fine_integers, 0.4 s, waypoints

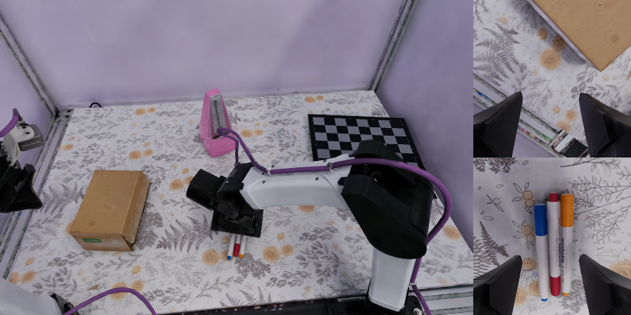R 221 -32 32, 42 -11 -90, -25 -97 0, 63. L 264 401 183, 36 -45 -82, -78 -62 0, 59. Camera -125 -4 717, 64 -5 -77, -8 -100 -1
22054,-3186,3194,29877,-3854,6770,6265,26389,40112,18325,24940,-12014,7843,5923

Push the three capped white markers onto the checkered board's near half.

21761,-3509,2013,29841,-3972,6713,6178,26389,40111,18324,24940,-12014,7843,6003
